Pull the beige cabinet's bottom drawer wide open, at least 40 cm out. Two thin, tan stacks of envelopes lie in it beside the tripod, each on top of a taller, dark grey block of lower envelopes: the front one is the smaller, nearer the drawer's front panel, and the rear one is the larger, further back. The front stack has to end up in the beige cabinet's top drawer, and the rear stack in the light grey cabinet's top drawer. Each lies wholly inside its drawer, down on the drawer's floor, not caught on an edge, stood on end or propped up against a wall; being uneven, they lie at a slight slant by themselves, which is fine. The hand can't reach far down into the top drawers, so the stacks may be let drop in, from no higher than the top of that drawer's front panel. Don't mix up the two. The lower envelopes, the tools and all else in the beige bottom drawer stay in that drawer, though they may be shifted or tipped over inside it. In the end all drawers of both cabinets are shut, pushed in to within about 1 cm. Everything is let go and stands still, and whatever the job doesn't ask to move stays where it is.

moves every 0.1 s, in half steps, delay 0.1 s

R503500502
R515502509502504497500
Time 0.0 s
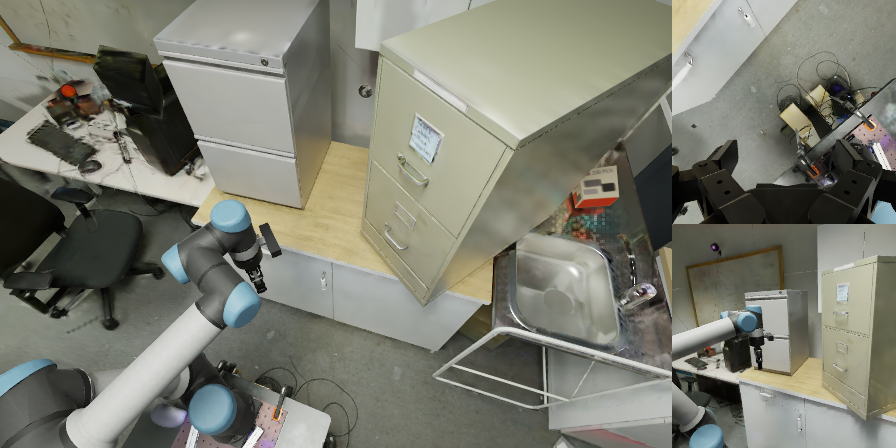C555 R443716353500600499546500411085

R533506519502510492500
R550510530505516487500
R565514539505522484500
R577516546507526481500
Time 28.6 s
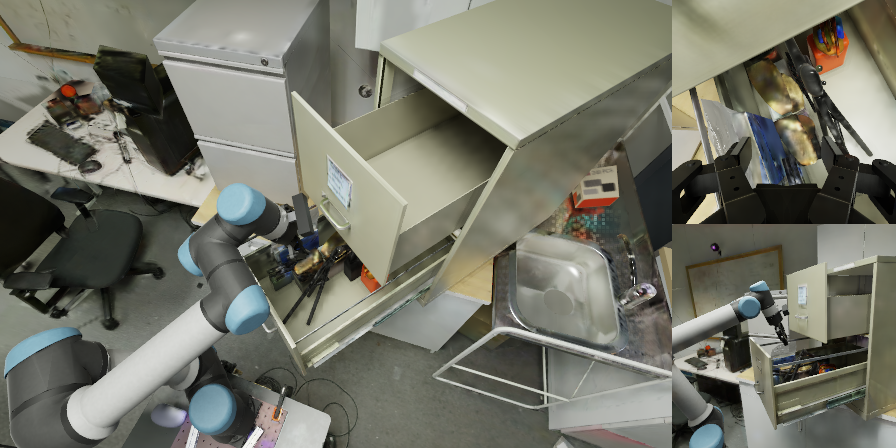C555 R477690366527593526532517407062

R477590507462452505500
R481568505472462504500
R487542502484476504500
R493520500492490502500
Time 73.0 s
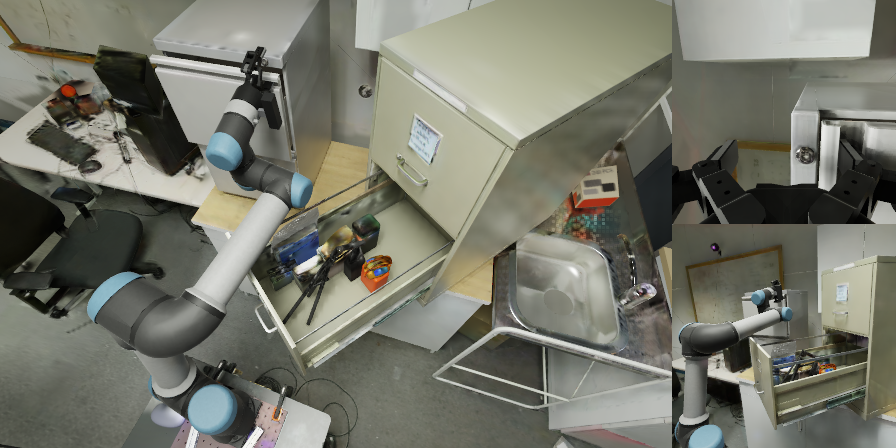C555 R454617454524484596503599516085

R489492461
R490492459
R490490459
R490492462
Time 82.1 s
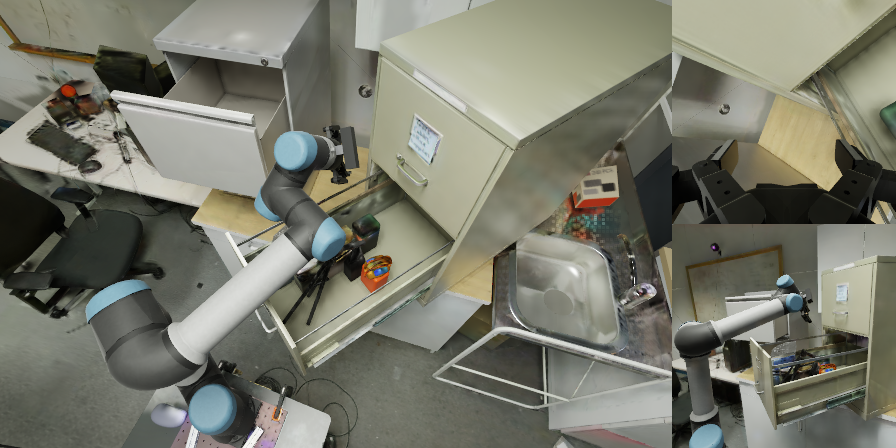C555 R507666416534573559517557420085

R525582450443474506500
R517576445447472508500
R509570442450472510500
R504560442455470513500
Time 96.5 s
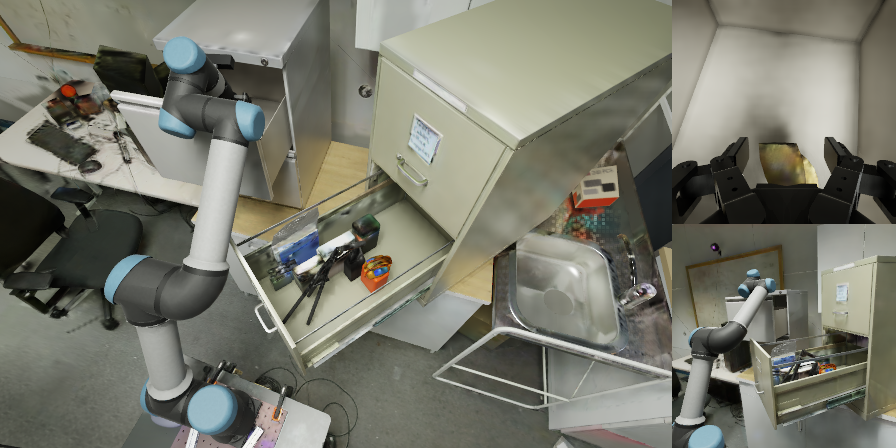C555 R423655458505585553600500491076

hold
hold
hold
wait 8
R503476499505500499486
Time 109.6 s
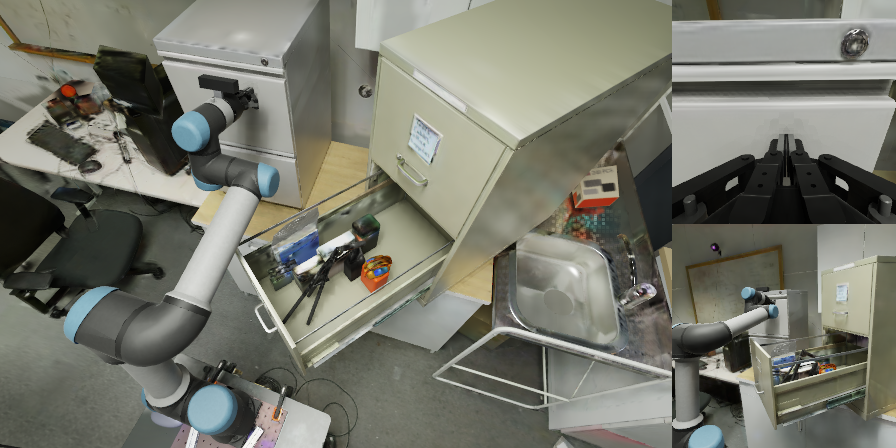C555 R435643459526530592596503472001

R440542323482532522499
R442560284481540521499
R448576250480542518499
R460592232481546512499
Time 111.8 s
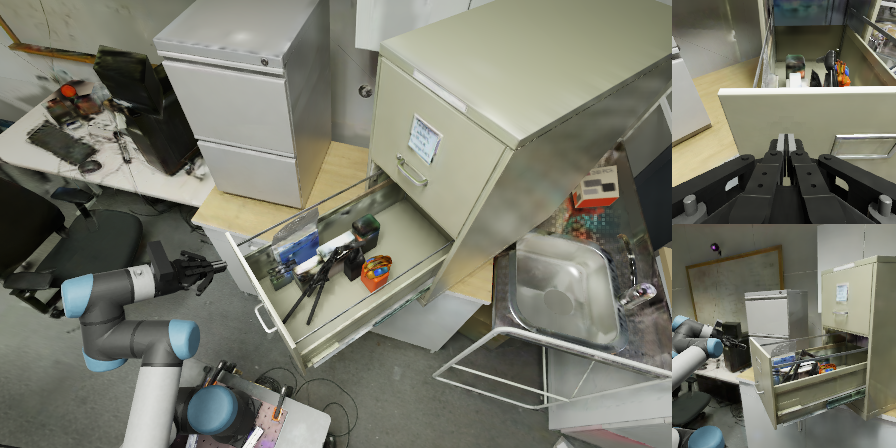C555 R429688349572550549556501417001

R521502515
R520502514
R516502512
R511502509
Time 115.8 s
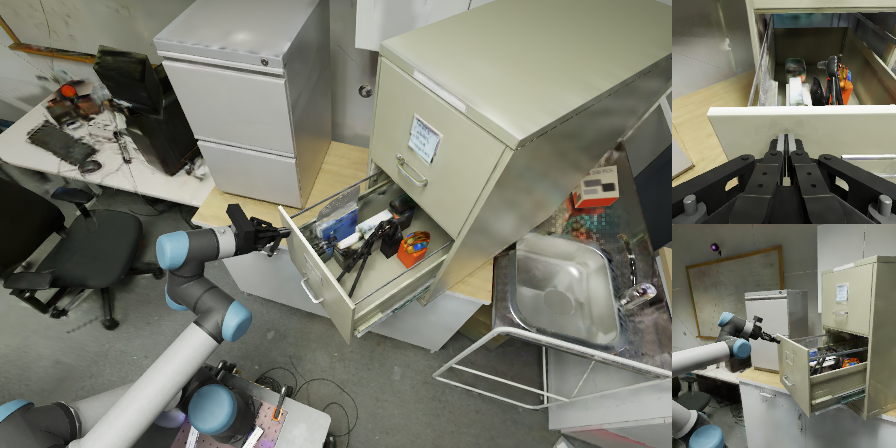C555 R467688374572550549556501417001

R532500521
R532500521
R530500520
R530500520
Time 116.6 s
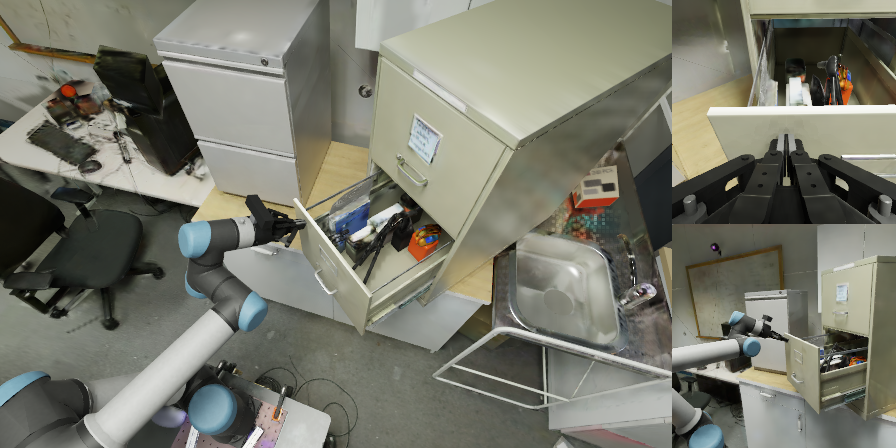C555 R477688381572550549556501417001

R532500521
R532500521
R532500521
R530500520
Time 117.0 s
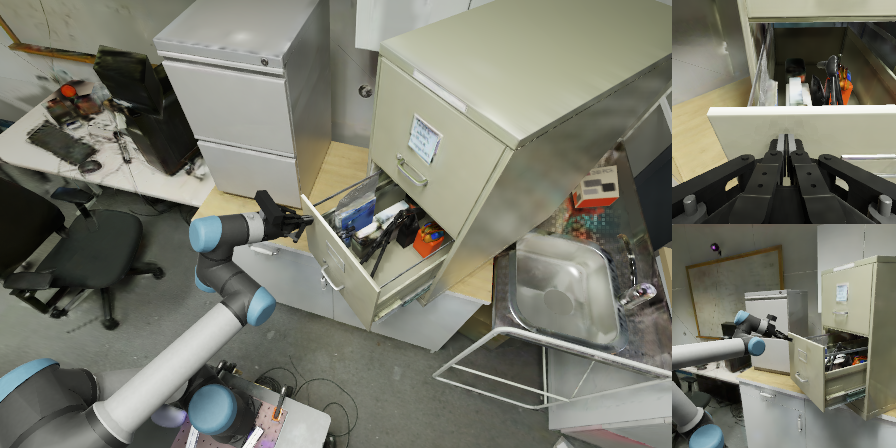C555 R482688384572550549556500417001

R530500520
R532500521
R532500521
R532500521
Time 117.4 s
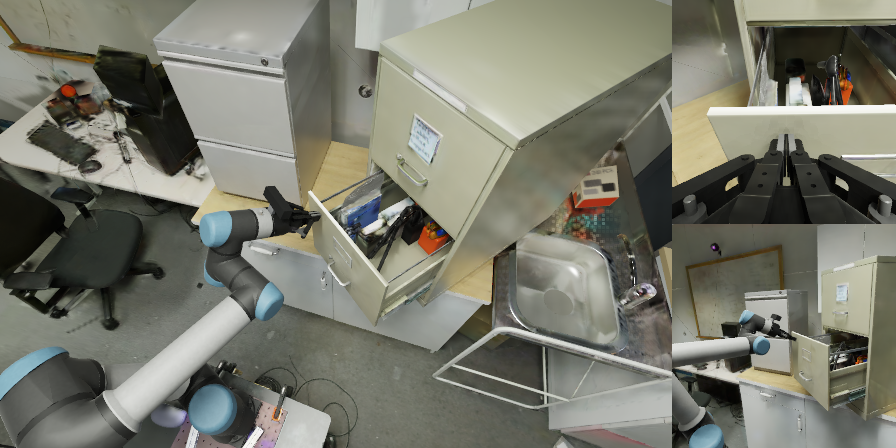C555 R487688388572550549556500417001

R530500520
R532500521
R532500521
R532500521
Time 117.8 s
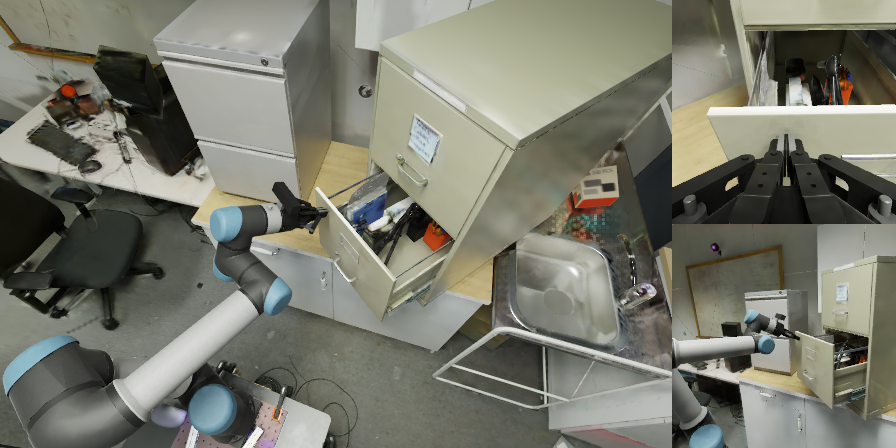C555 R492688391572550549556500417001

R530500520
R530500520
R532500521
R532500521
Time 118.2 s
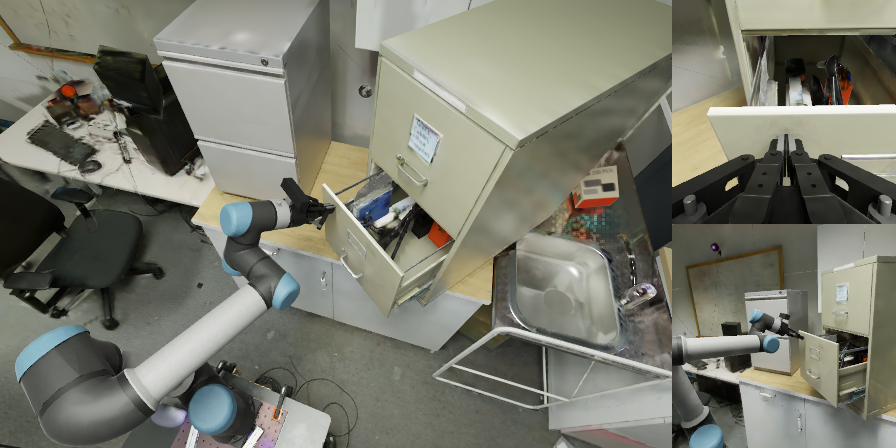C555 R497688395572550548556500417001

R532500521
R530500520
R532500521
R532500521
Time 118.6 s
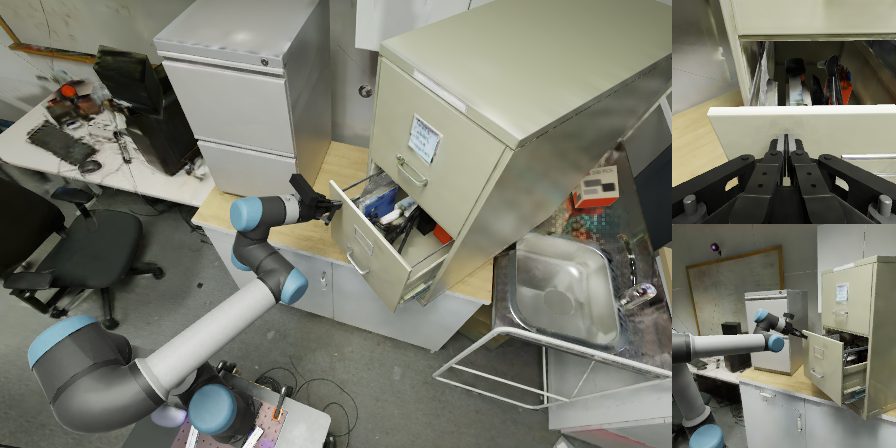C555 R501688398572550548556500417001

R532500521
R530500520
R532500521
R532500521
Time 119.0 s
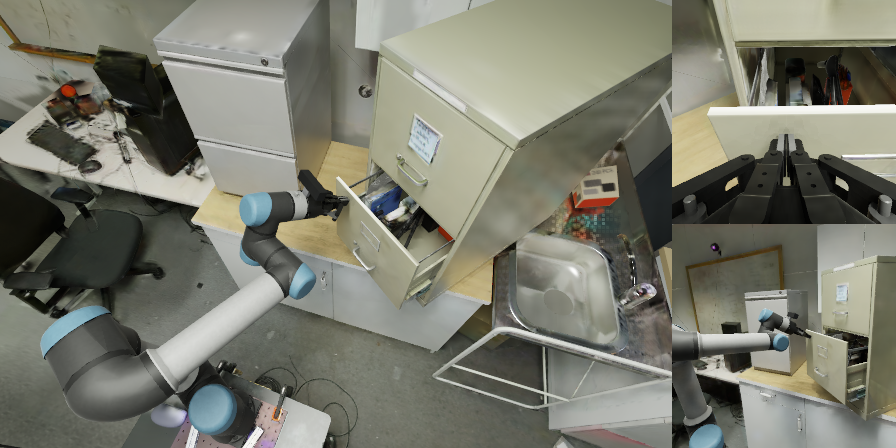C555 R506688401572550548556500417001

R532500521
R530500520
R532500521
R532500521
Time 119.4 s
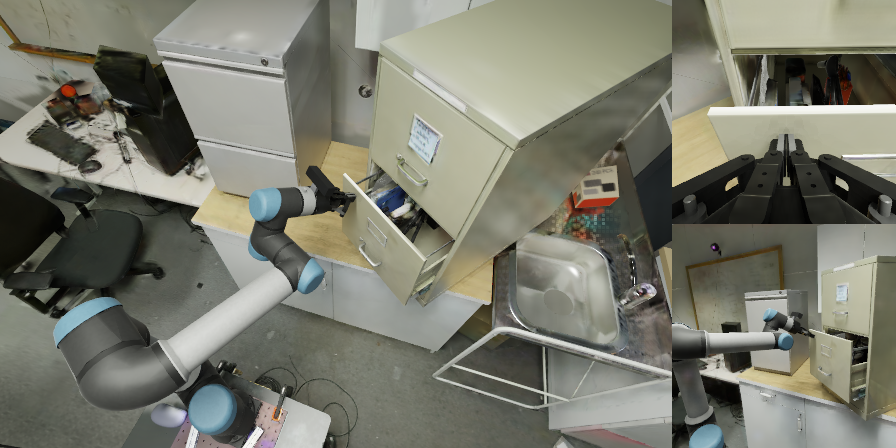C555 R512688405572550548556500417001

R532500521
R530500520
R532500521
R532500521
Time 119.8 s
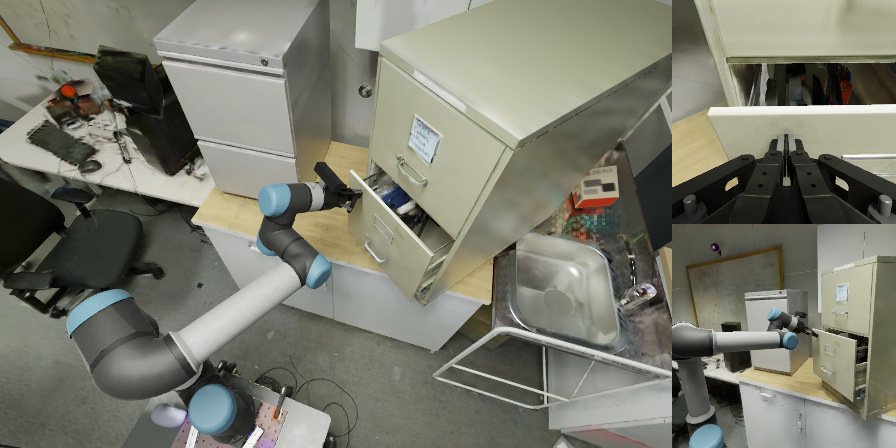C555 R517688408572550548556500417001

R532500521
R531500518
R529500517
R527500516
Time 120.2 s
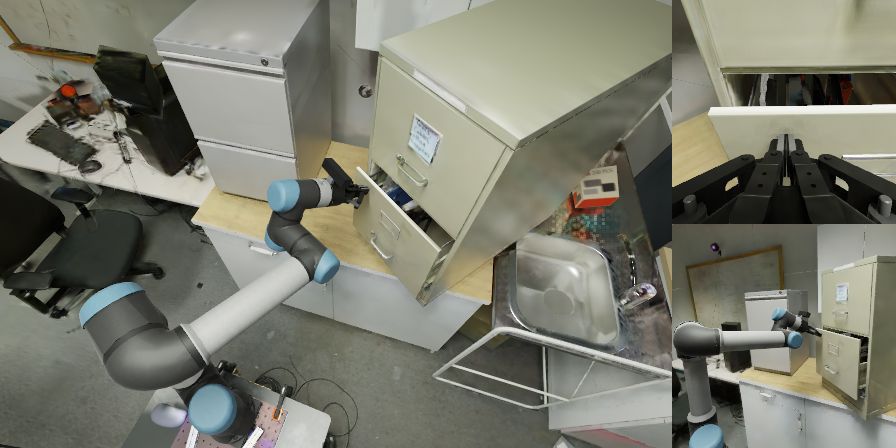C555 R521688411572550549556500417001

R526500515
R524500514
R522500513
R519500511
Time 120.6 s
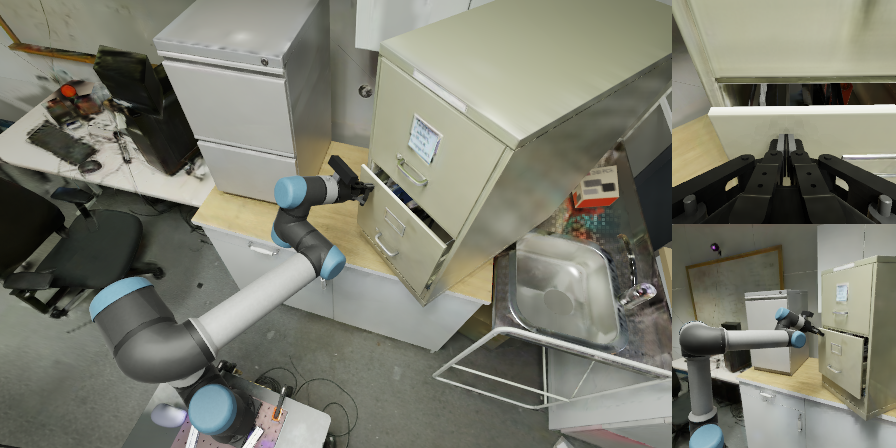C555 R524688414572550549556500417001

R517500510
R515500509
R515500509
R515500509
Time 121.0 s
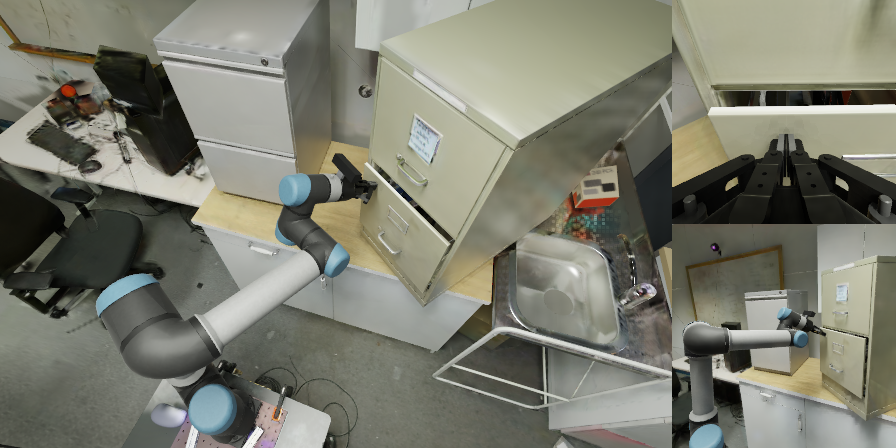C555 R526688415572550548556500417001

R514500508
R512500507
R509500505
R509500505
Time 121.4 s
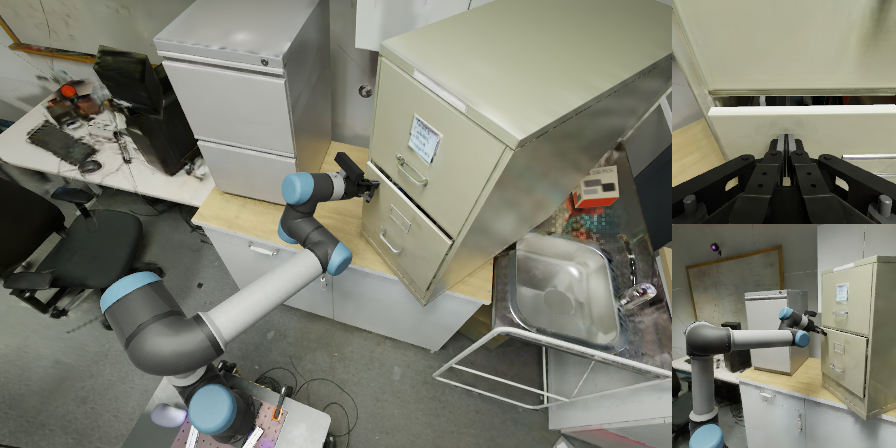C555 R528688416572550548556500417001

R511500504
R511500504
R510500506
R510500503
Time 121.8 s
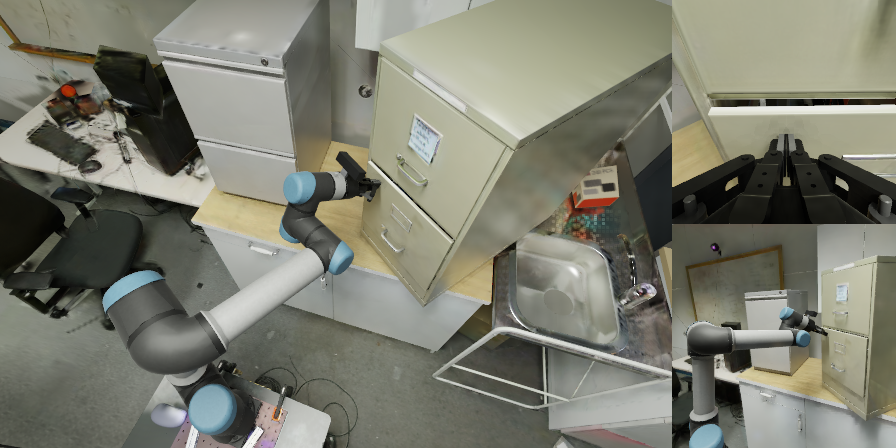C555 R529688417572550549556501417001

R510500503
R510500503
R511500504
R511500504
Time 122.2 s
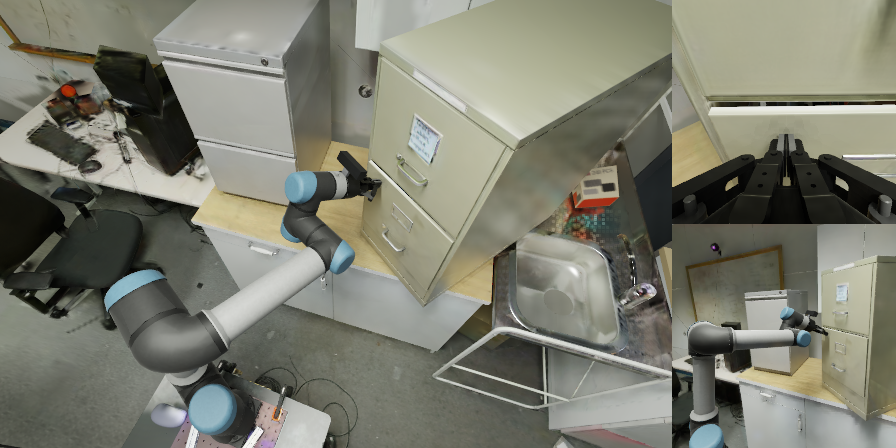C555 R530688417572550549556501417001

R510500503
R510500503
R510500503
R511500504
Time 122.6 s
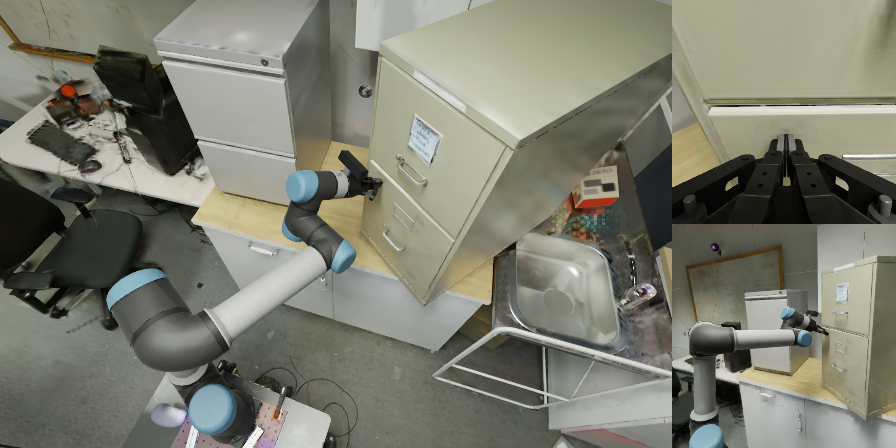C555 R530688418572550549556501417001

R510500503
R508500502
R506500501
R506500501
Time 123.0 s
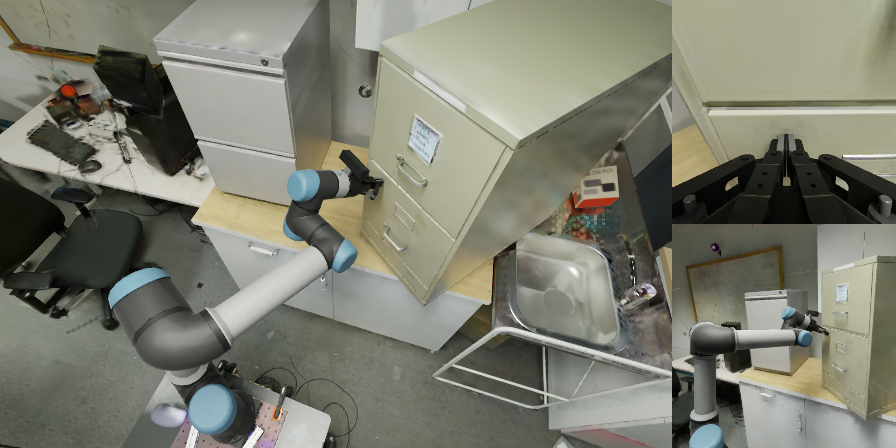C555 R531688418572550549556501417001

R506500501
R504500500
R504500500
R504500500
R504500500
R492490493500498500514
R483478485500498500513
R464458471500500500539
R452446464500502500529
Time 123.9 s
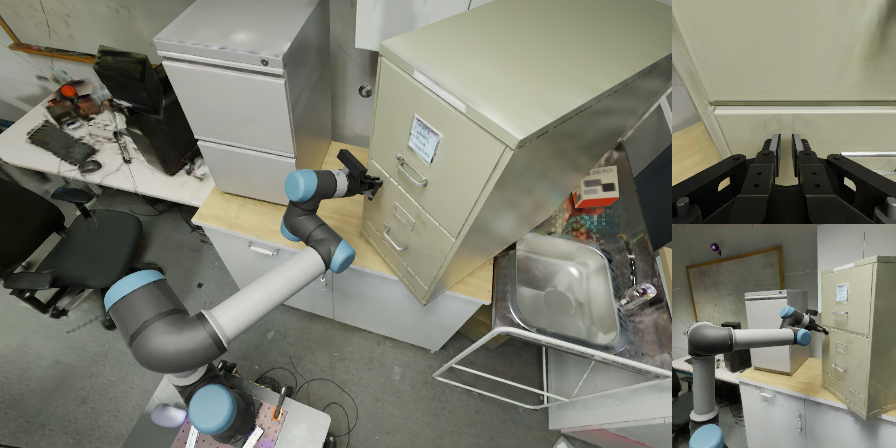C555 R528685416571550549556501417014

R439436457500500500540
R438436456500500500540
R446444461500500500540
R455454471500500500537
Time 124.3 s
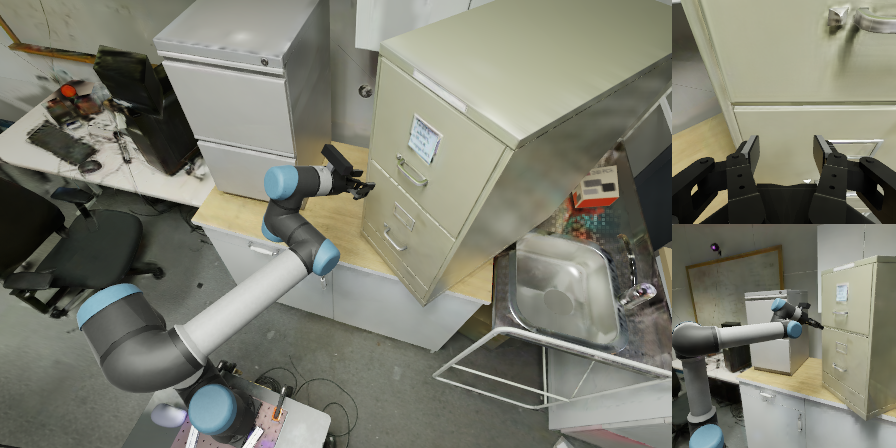C555 R517674408572550549556500417059

R474474485500500500525
R488488493500500500514
R498496499
R498496499
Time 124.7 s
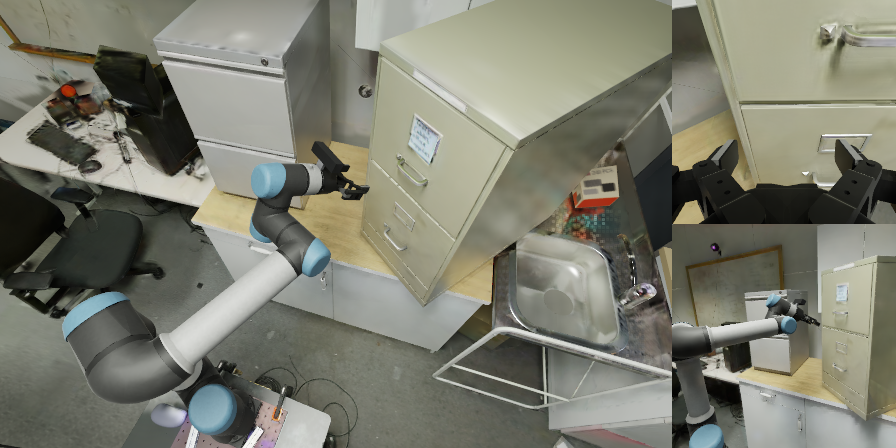C555 R514671406571550548556500417084

R498496499
R500496500
hold
hold
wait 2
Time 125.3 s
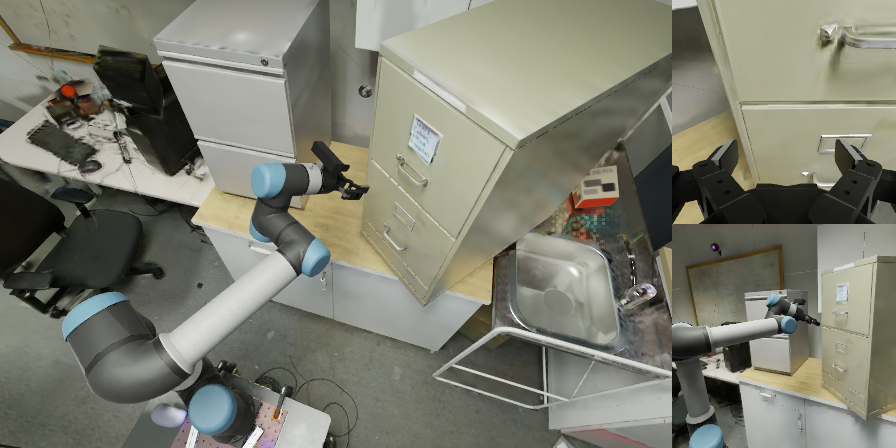C555 R514671406572550548556500417084

hold
hold
hold
hold
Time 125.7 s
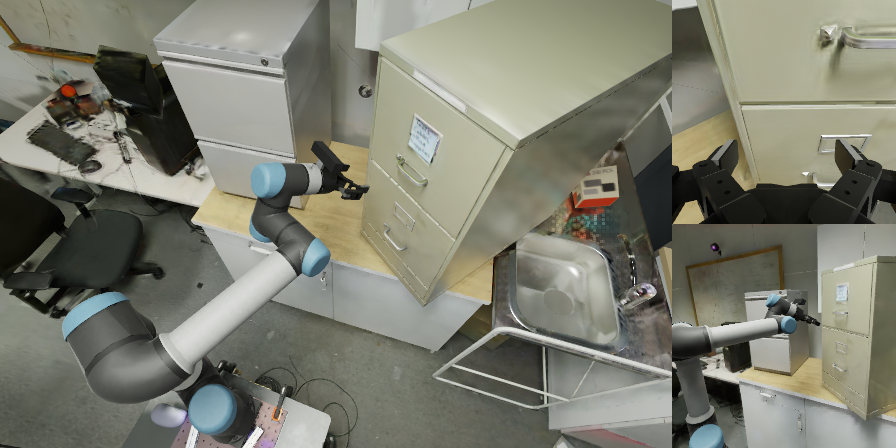C555 R514670406572550549556500417084

hold
hold
hold
hold
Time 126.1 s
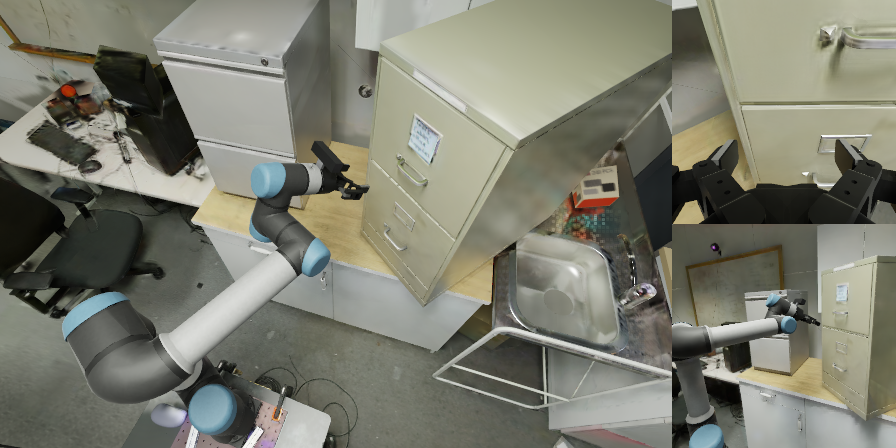C555 R514670406572550549556500417084

hold
hold
hold
hold
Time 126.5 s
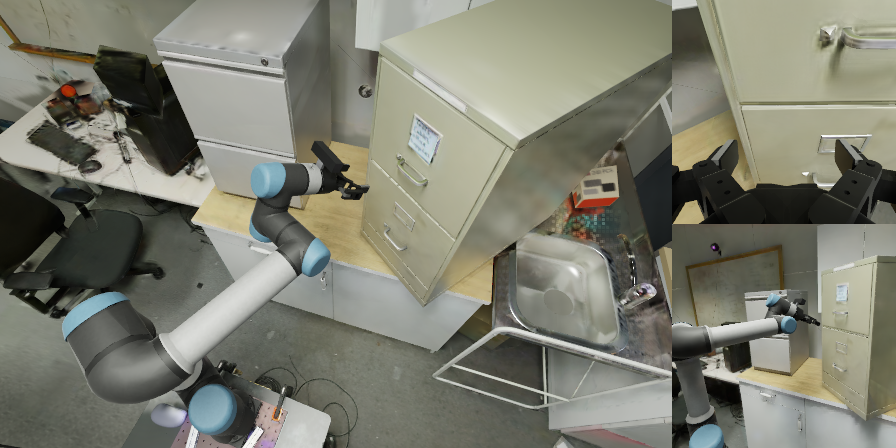C555 R514670406572550549556500417084

done
